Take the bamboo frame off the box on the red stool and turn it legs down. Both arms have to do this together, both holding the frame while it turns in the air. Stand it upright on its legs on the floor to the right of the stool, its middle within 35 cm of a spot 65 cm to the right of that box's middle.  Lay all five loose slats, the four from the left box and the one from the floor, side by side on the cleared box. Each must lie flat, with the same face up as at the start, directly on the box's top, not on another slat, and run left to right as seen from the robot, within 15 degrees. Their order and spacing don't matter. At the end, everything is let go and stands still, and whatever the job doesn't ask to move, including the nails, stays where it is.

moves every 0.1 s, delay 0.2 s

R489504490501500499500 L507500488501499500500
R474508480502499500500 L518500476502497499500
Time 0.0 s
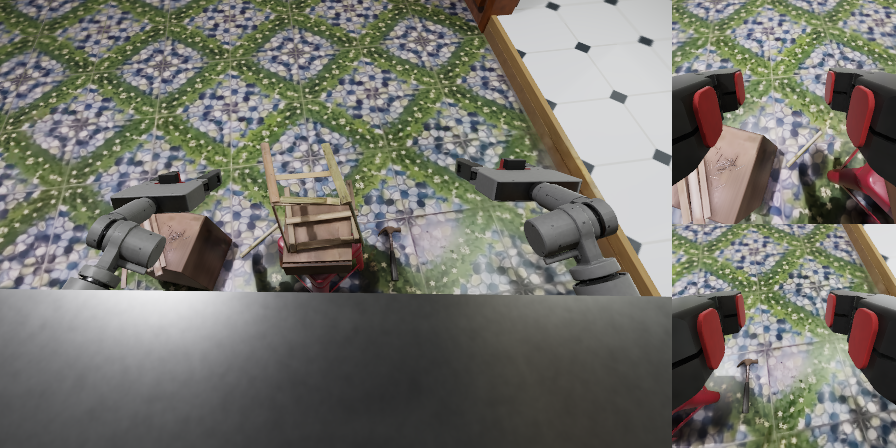C564 R613689389503569573600497498106e617629240 L398708391497569573600503501106e398631239 E500565

R461513469503498500500e493501463 L526502462502495498500
R454514463504498499500e490498457 L530501454503494498500
R450515460504498498500 L531501451503494499500e540489447
R451515460504498498500 L531501451503495499500e537483449
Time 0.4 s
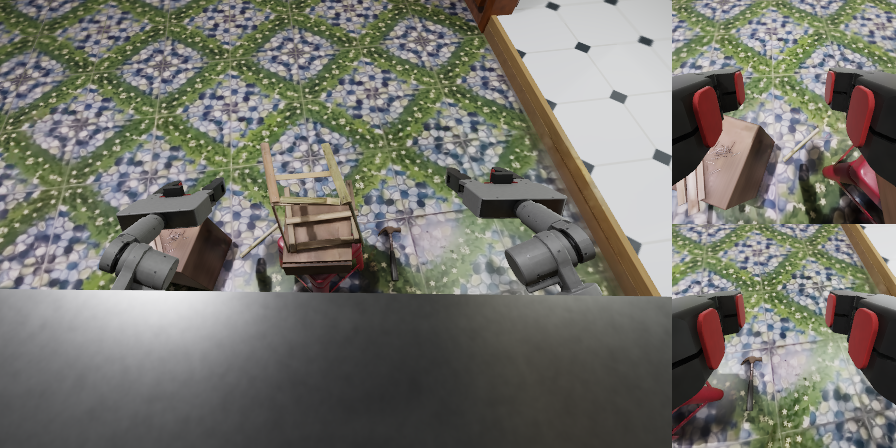C564 R600693379504565576600495499106e611629228 L405708377493566575600502508106e409629226 E500565

R449515460504498499500 L531500452503495499500
R450515459503498499500e477488462 L531500452503494499500
R449514461504497498500e487488470 L532499453504494499500e512478460
R450513464504496498500 L532499453504495499500e499482464
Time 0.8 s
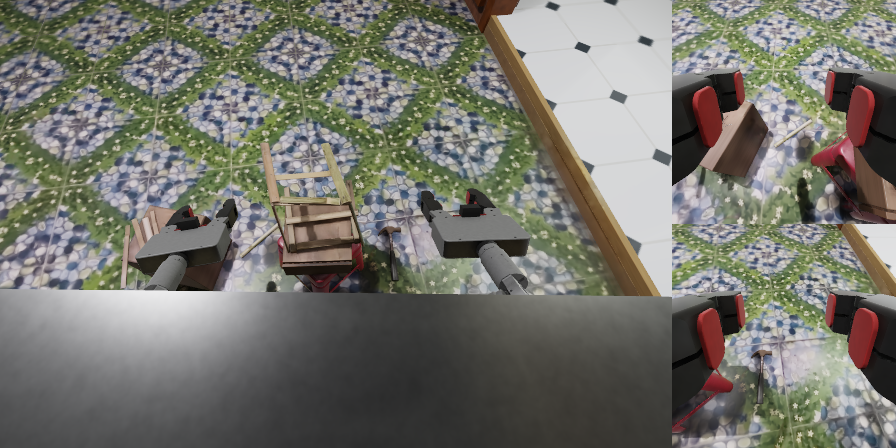C564 R581699363505561579600492500106e601626211 L417707358487562577599500517106e424622206 E500565

R448513467504495498500 L536498458504498499500
R447511471505494498500 L539499462505499499500
R447508476505493498500e508502505 L543498472506501499500e471506494
R449508479504492498500e509506512 L544498479506504499500e469513505
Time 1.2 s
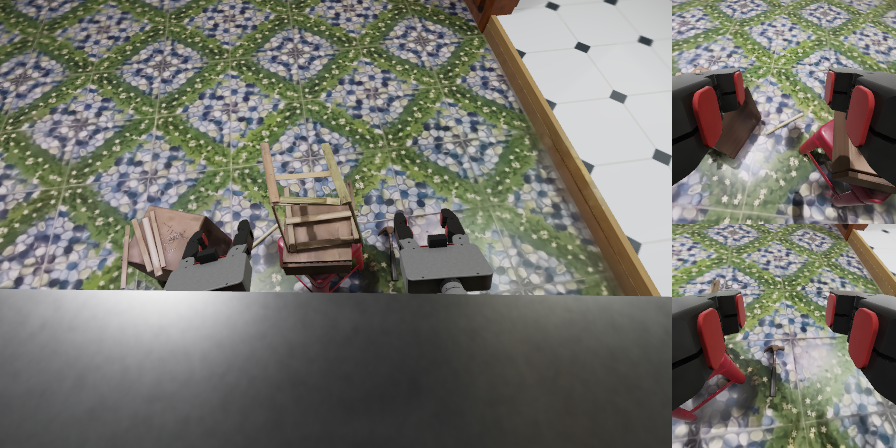C564 R561704350502555583599488506106e598623204 L431708339484558580598497521106e424617195 E500565

R454508484504492498500 L542498489506505499500
R455507487504491499500 L541498496506506498500
R457505491503491499500 L538497502506507498500e484514519
R460505493503492499500 L536498504506507499500e484515522
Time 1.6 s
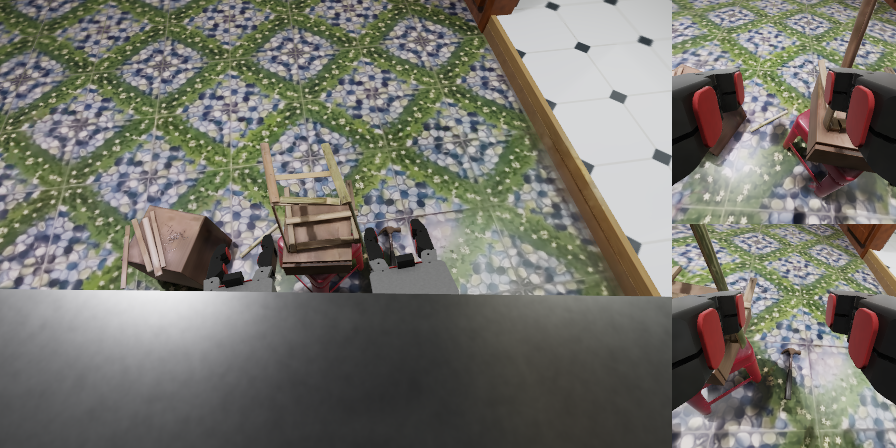C564 R542707344494550586597484516106e599624208 L449708333491551585599494514106e415620196 E500565

R461504493503492499500e499505518 L533498506505507499500
R461503494503491499500e499505519 L532498507505507498500
R476503496501495500500 L519498505503504499500
R491502497 L507498502
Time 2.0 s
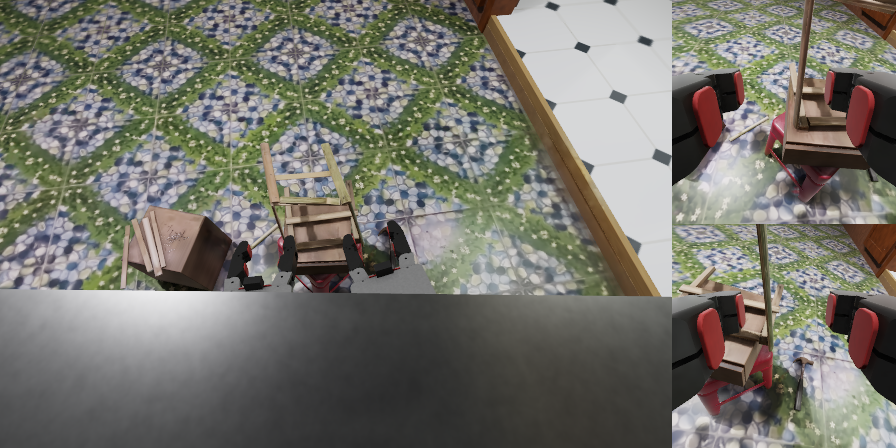C564 R527708342484546588594481527106e598626214 L462708334501545589600493503106e412624203 E500565

R496501497 L502499500e497502504
R496501497 Le497502504
R496501496 L502499501
R496501497
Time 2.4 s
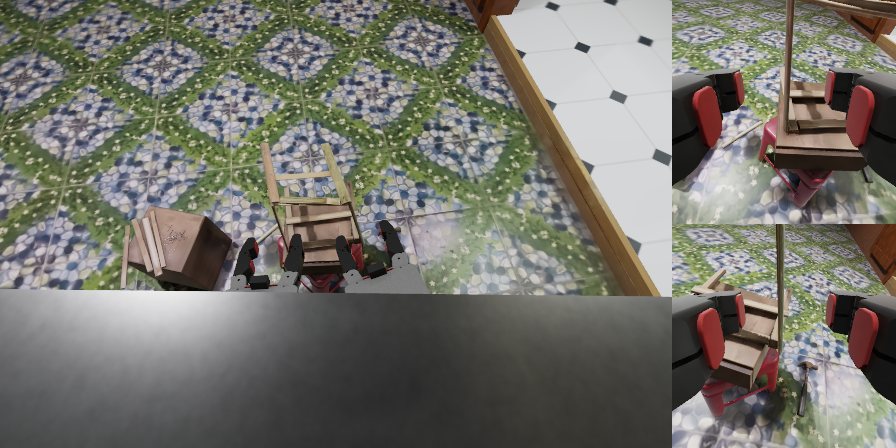C564 R526709342484546588594480528106e598626215 L464706335502543590600493501106e411625205 E500565

R497501498
R498501498
hold
hold
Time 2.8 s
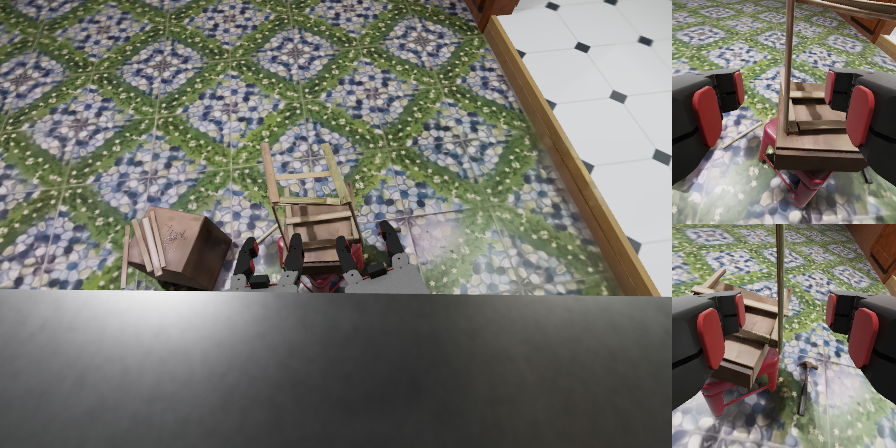C564 R526709342484546587594480528106e597626216 L464707335502543590600493501106e411626206 E500565

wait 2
R496505507 L500504508
R491510513 L501509516
R491511521 L501511523
R493512526 L501512527
R495510524501500500489 L500511524500500499489e498509528
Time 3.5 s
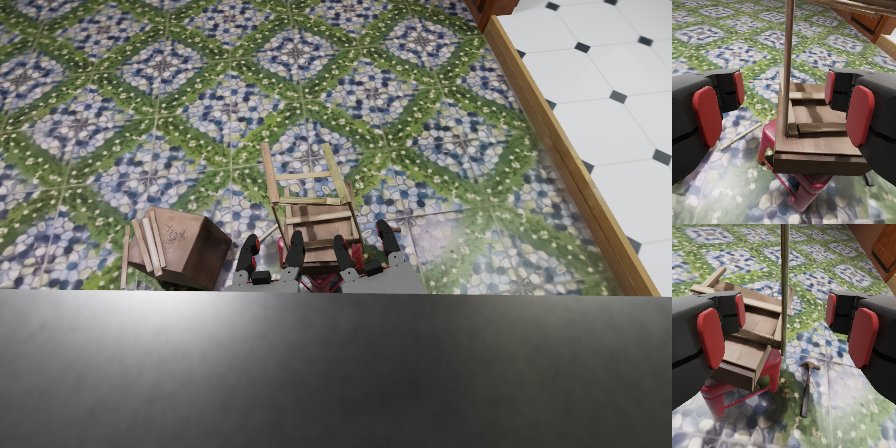C564 R523712346484546587594480528106e594627221 L464710341502544590600493501106e411627211 E500565

R496508519501500500489 L500509520500500500489e496508526
R497506513500500500496e497501520 L500506514500500500496
R498503510500500500483e500501516 L500503510500500500483
R500502506500500500485 L500503505500500500487
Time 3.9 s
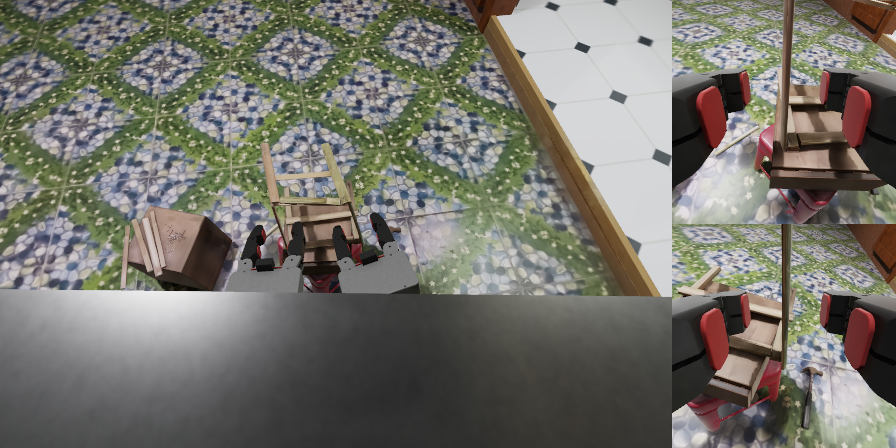C564 R522717353484546587594480528078e591628229 L464714349502544590600492502073e412630220 E500565

R499501503500500500487 L500502502500500500480
R499501501500500500484 L500501501500500500478
R500501501500500500480 L500501501500500500494e495502508
R500501501500500500515 L500500501500500500491e494503509
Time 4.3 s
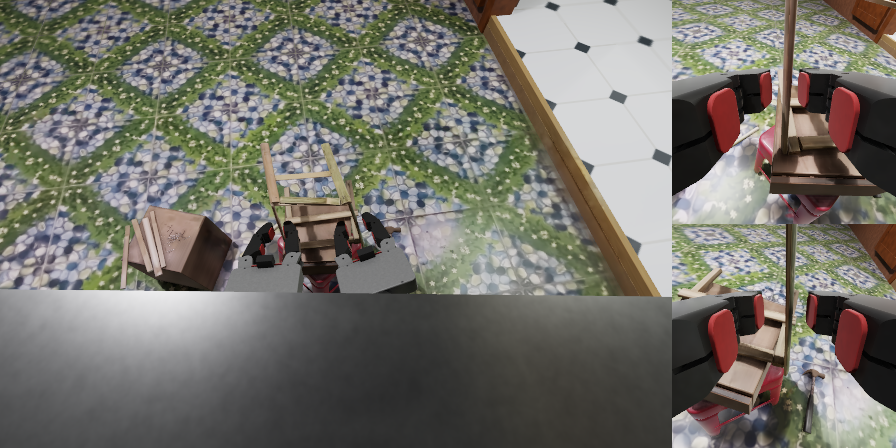C564 R521717355484546587594481528021e591628233 L464714350502544590600492501037e412631222 E500565

R500501501500500500482 L499501502500500500483
R500501501500500500476 L500501502500500500483
R500501502500500500481e503501508 L500501501500500500487
R500501502e503501509 L500501501
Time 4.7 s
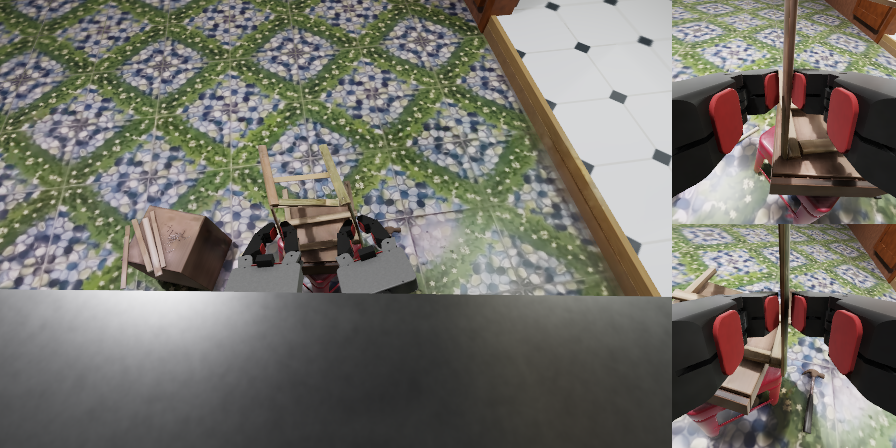C564 R521717356484546587595482527009e591628234 L464715351502544590600491502006e411631224 E500565

R501501502 L501500502
L501500501
Le496502506
R500496500 L500496501e494502504
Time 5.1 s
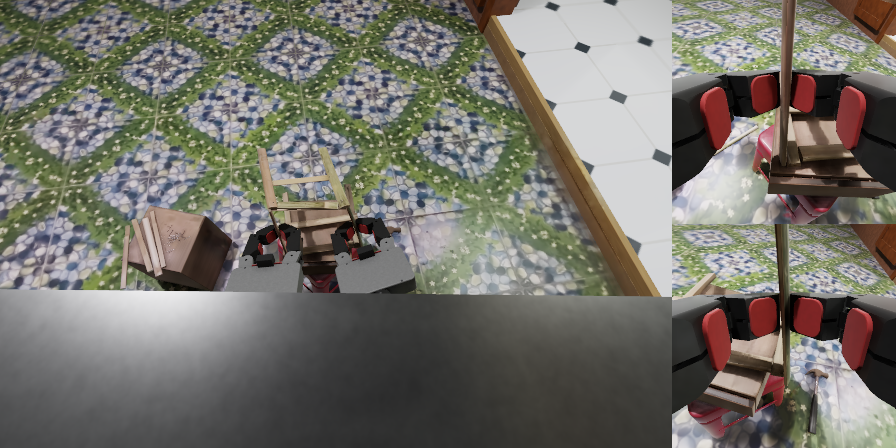C564 R520717356483546587595483527002e591628235 L464716351502544590600491502002e411631224 E500565

R499492500 L500492501
R500485500 L500485499
R501479500 L500479499
R501476499 L500475499
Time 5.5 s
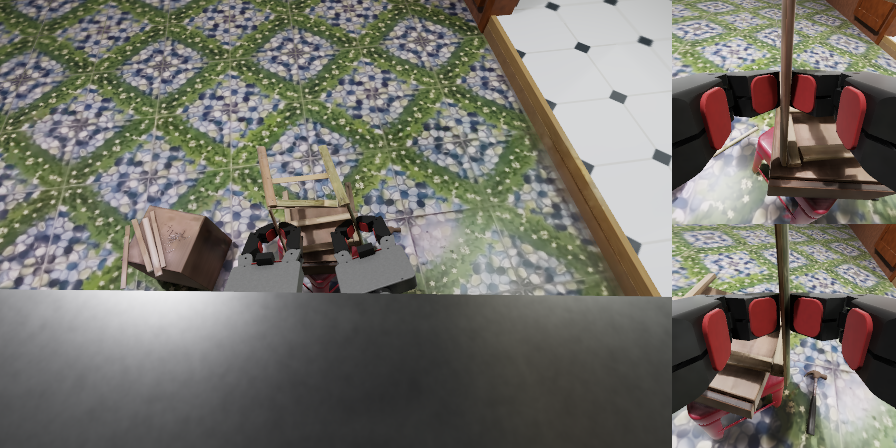C564 R521713357484546587595483527002e593628234 L464712352502544590600491502002e410631223 E500565

R501474499e512501493 L501474499
R501476499e511501496 L501476499
R502480499 L501480498
R501489500 L501490498
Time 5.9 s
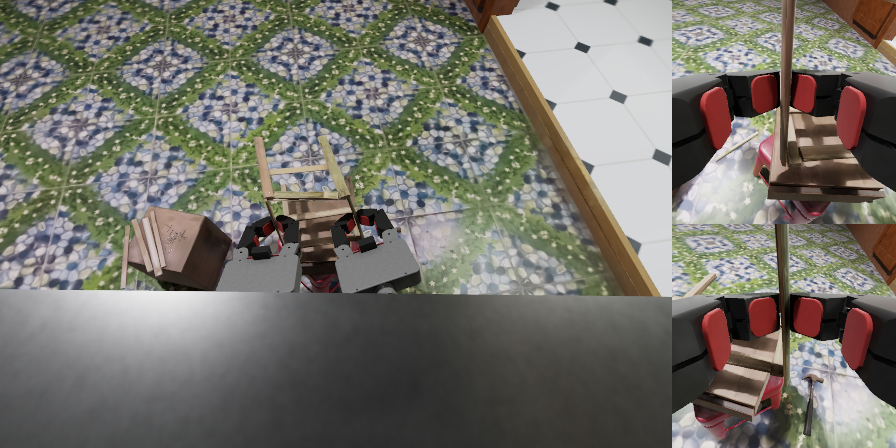C564 R520702357483546587595483527002e596628230 L464701352502544590600491503002e408630218 E500565

R500498500 L502498498
L502501498
L502502498
L503501499
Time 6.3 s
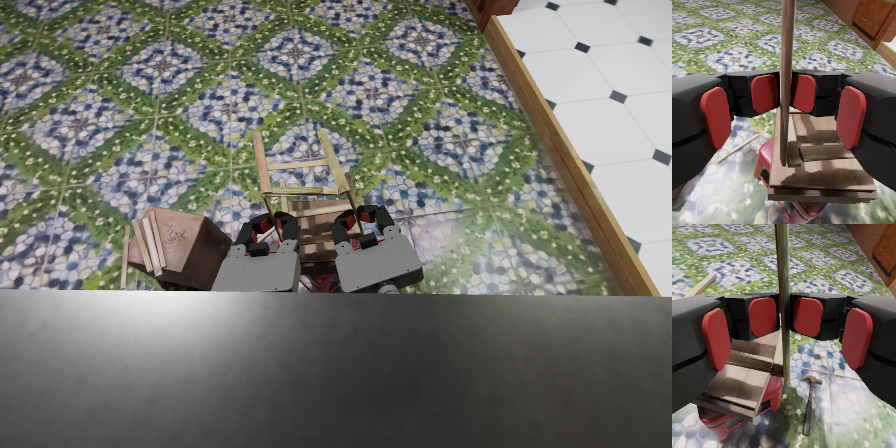C564 R520699356483546587595483527002e597628229 L464698352502544590600491503002e408629216 E500565

L503501499
hold
hold
hold
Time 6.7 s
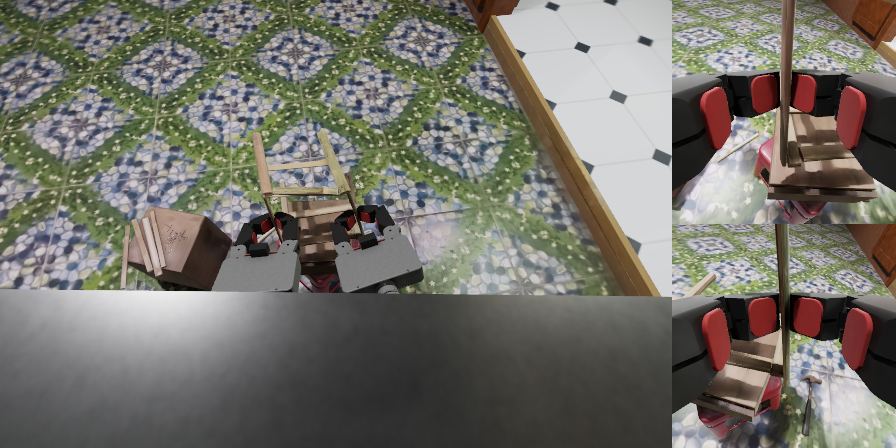C564 R520699356483546587595483527002e598628229 L464698351502544590600491503002e408629216 E500565

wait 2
B501495494
B503490489
B504486484
B506482481
B506480479
B506480478
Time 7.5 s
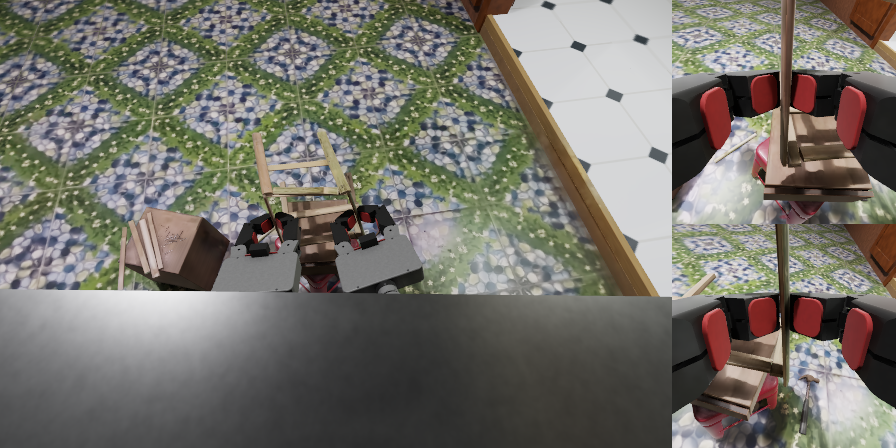C564 R523700357484546587595483526002e599628228 L467698352502544590600491502002e409629217 E500565

B506480478
B506480478
B507480478
B507480479
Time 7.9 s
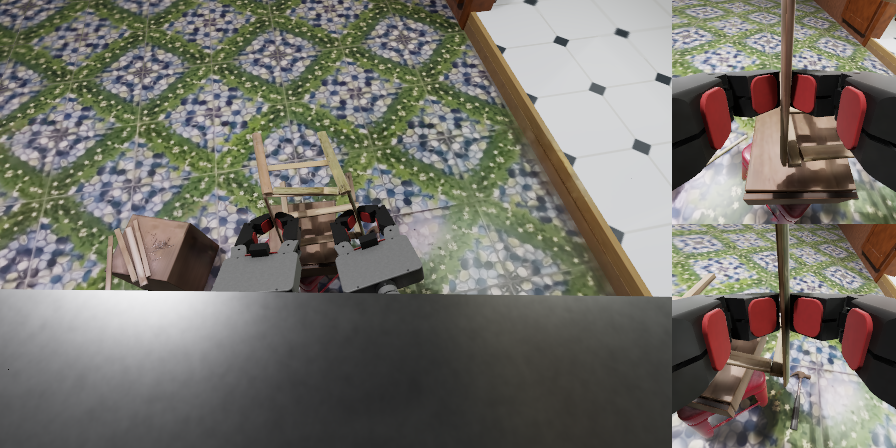C565 R518701354484546587595482526002e594630226 L462699349503544590600491501002e404631215 E500565

B507480479
B506480479
B506480478
B506480478
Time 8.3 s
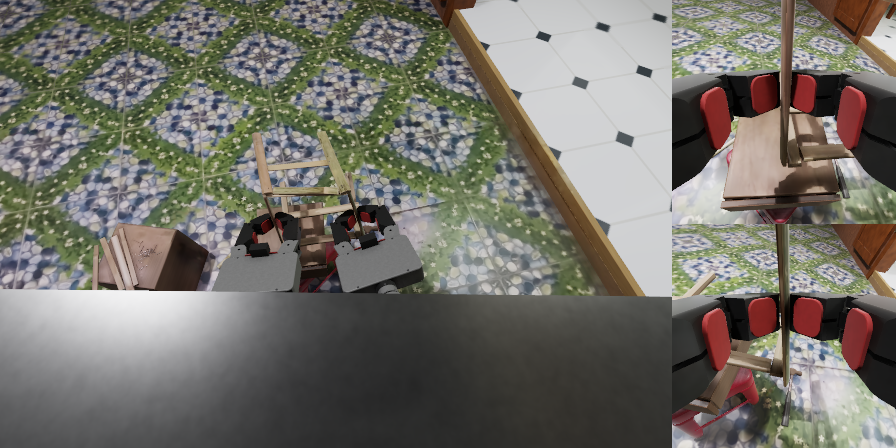C565 R515699357485546588595482525002e590628228 L459697352503544590600491501002e400629218 E500565

B507480478
B507480478
B507480478
B506480478
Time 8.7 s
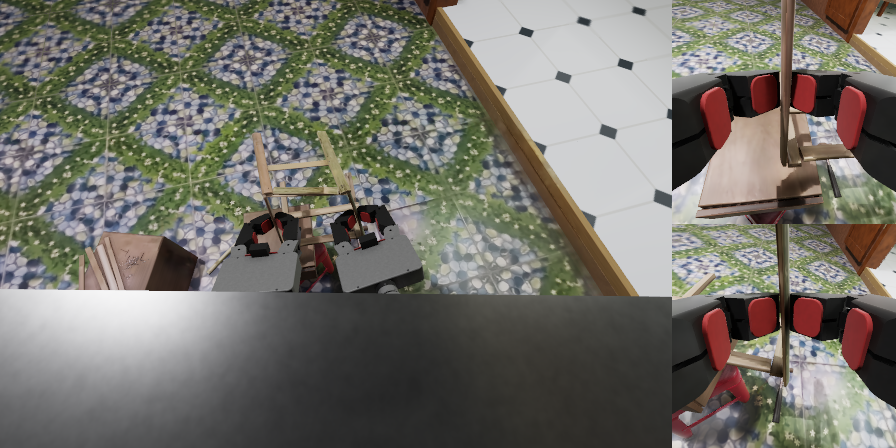C564 R518697356485546587595482526002e594626227 L462696351503544590600491501002e404627216 E500565

B506480478
B506480478
B507480478
B507480478
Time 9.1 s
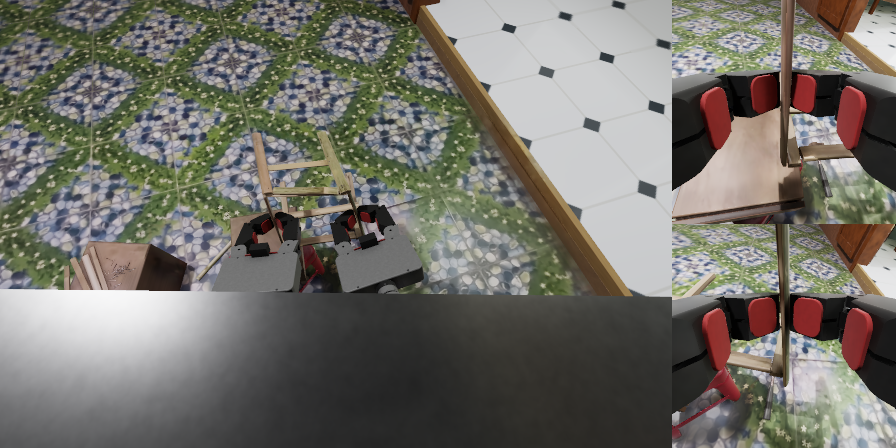C565 R517701355484546587595482527002e593630227 L461700350502544590600491502002e404631215 E500565

B507480479
B507480479
B507480478
B506480478
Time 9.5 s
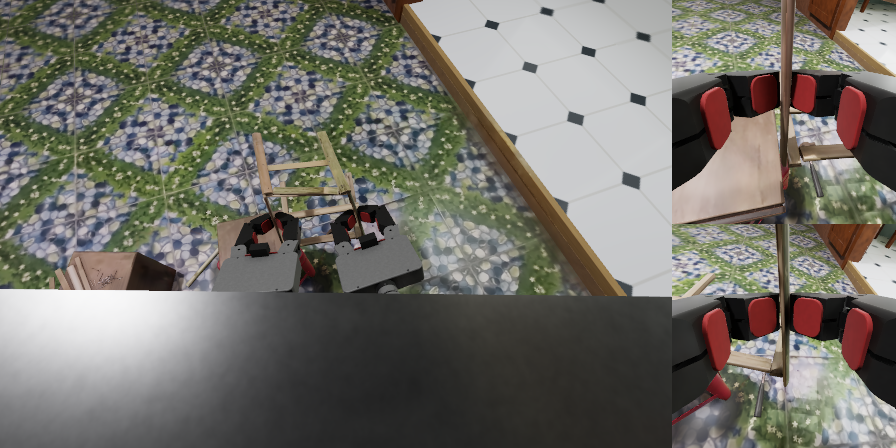C565 R516701354484546587595482526002e592630226 L460699350503544590600491501002e402631215 E500565

B506480478
B506481478
B507481478
B507481478
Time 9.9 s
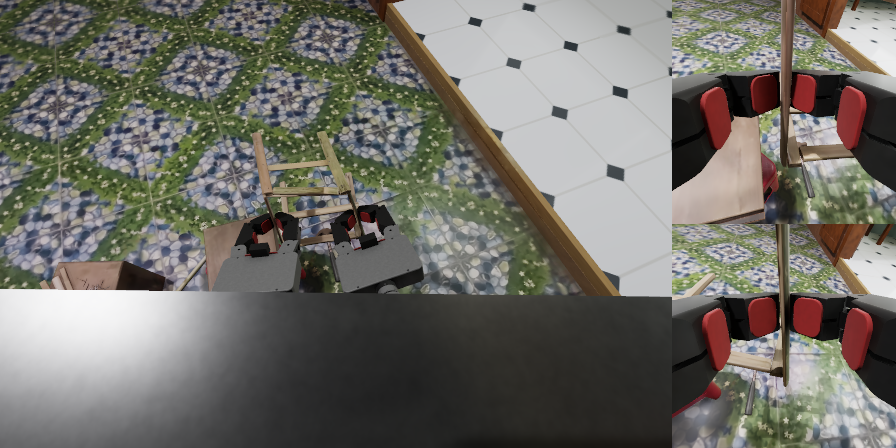C565 R517699351485546588595482525002e591628222 L461697347503544590600491500002e402629212 E500565

B507480479
B507480479
B507480478
B507480478
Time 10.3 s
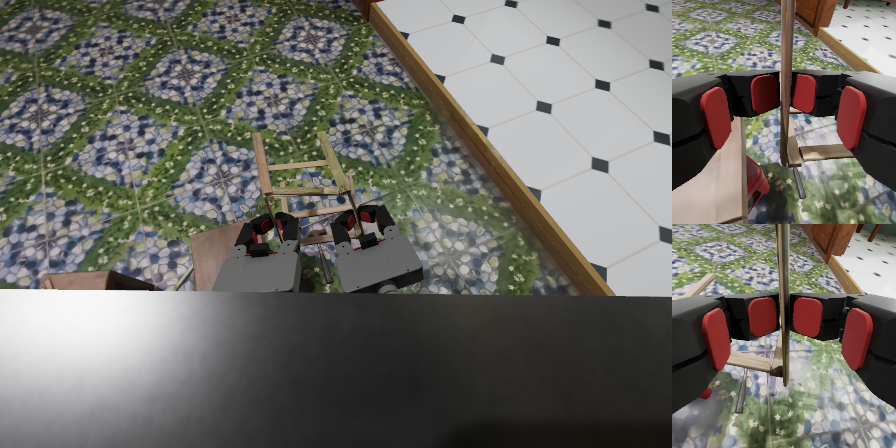C564 R518698359486546588595482525002e592627230 L462697355504544590600491500002e402628221 E500565

B507480478
B506480478
B506480478
B506480478
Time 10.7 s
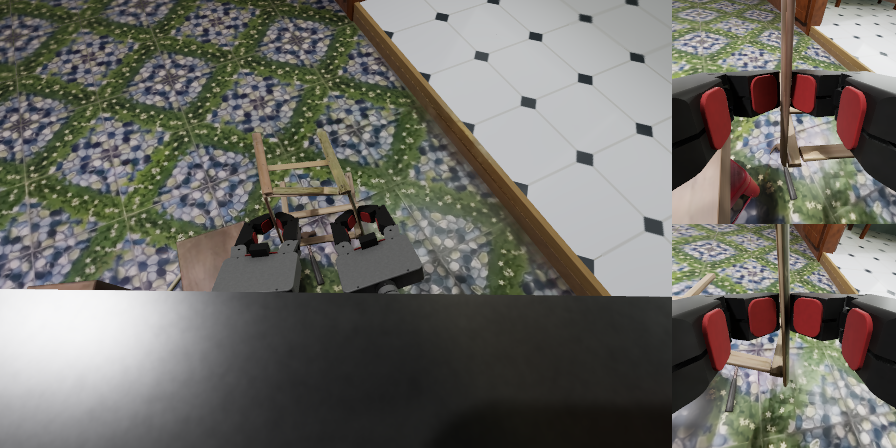C564 R516698356484546587595482527002e592627228 L460697350502544590600491502002e403628215 E500565

B506480478
B506480478
B506480479
B506480479
